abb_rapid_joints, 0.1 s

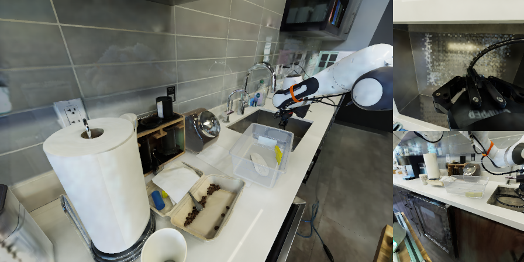R joints -20 47 -17 -76 2 130 -45, 635 -444 176, 1 -22 -98, -23 95 -21, 10. Camera 252 525 635, 70 -53 -47, -59 -80 2
MoveAbsJ [-20.4,47.4,-16.5,-75.9,1.7,129.7,-45.4], vmax, fine, tool0;
g_MoveTo 9.6;

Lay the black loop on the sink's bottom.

MoveAbsJ [-23.2,57.9,-13.9,-71.8,4.0,138.0,-46.2], vmax, fine, tool0;
g_MoveTo 0.1;
